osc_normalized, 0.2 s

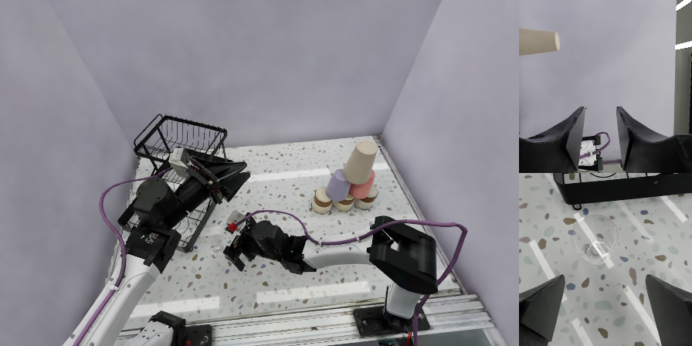R 235 125 110, 48 77 -42, 85 -53 1, 87. L 265 77 428, 64 -76 10, -3 10 99, 34. Camera -108 56 873, 63 -3 -78, -9 -100 -3

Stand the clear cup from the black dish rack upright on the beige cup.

[0.000, 0.000, 0.000, -0.001, 0.006, -0.001, -1.00, 0.000, 0.000, 0.000, 0.000, 0.000, 0.000, 0.23]
